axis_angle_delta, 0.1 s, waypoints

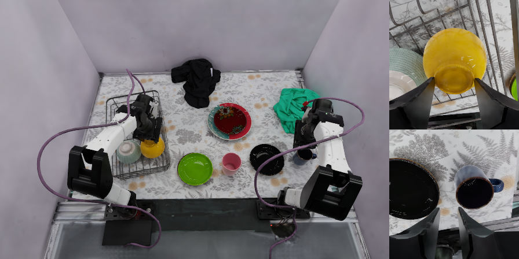R 226 -379 128, 30 -7 -95, -21 -98 1, 26. L 280 233 103, 29 -4 -96, -15 -99 0, 55. Camera -181 17 960, 51 2 -86, 0 -100 -3

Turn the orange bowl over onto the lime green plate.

right position: 0.3 2.6 0.7; rotation: 0.98 -0.16 -0.10 6.2; gripper: 2.6
left position: -0.4 0.5 4.2; rotation: -0.36 -0.89 0.29 0.9; gripper: 1.4
